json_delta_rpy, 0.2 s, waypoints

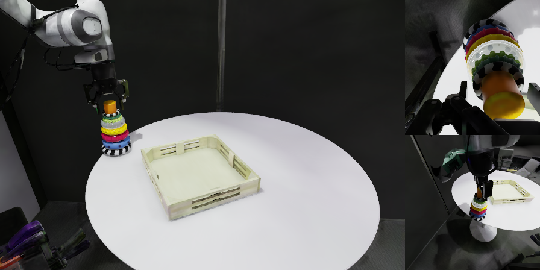R 535 354 160, -5 -14 -99, 98 -20 -2, 74. Camera 183 -484 522, 60 64 -47, 73 -68 0

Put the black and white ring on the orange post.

{"arm": {"position": {"x": 0.7, "y": -1.3, "z": 43.0}, "rotation": {"roll": 0.0, "pitch": -0.1, "yaw": 0.0}, "grip": 0.86}}
